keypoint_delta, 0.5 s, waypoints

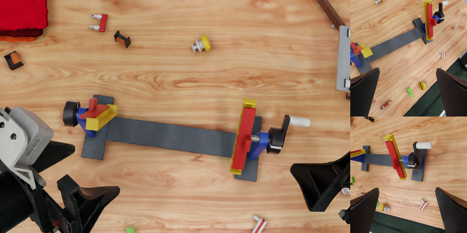R 210 540 57, -32 58 75, 87 49 0, 90. L -116 491 52, 67 45 58, 73 -30 -61, 89. Camera 755, 0 97 24, 100 0 0

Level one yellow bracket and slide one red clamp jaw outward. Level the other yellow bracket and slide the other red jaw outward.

R439528498594527523495448520 L512472548428567531508528445
